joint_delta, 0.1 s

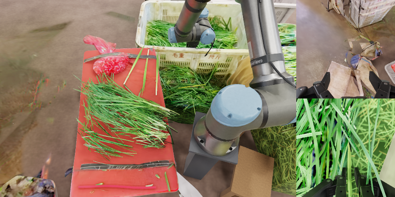R joints -155 -150 -96 -23 91 -272, 153 -981 183, 0 1 -100, -45 89 1, 21. L joints -47 -53 -110 -86 72 41, 369 411 854, 49 -1 -87, -2 -100 -1, 87. Camera 150 -2 1120, 15 -54 -83, -96 -27 1

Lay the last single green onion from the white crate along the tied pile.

R500497502502500500499 L500500500500500500501
